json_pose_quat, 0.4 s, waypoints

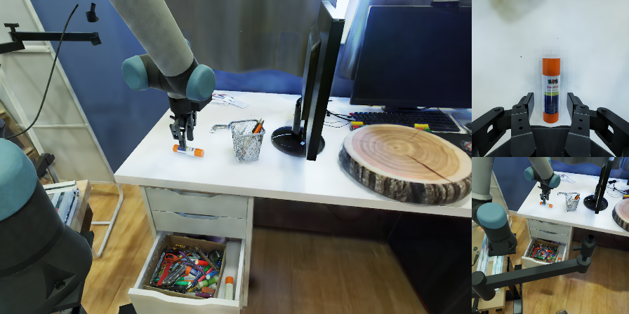R 283 423 56, 0 0 -100, -55 -83 0, 44. Camera 237 -313 490, 23 79 -57, 96 -27 1
{"arm": {"position": [0.283, 0.423, 0.056], "rotation": [0.001, 0.957, -0.289, 0.001], "gripper": 0.044}}

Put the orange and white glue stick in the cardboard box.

{"arm": {"position": [0.283, 0.422, 0.024], "rotation": [0.002, 0.957, -0.290, 0.001]}}
